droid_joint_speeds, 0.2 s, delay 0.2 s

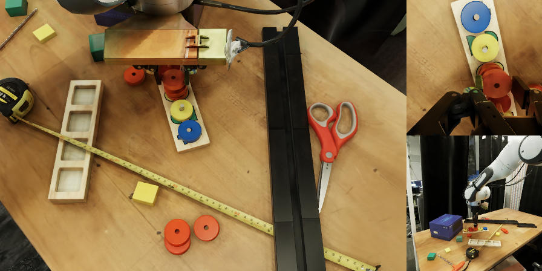R joints -1 32 -6 -99 4 130 -45, 660 -67 62, -3 -2 -100, -61 79 0, 35. Camera 406 -336 568, 35 29 -89, 61 -79 -2

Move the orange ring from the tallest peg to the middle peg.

[-0.04, -0.01, 0.04, -0.01, 0.00, 0.00, 0.01, 1.00]
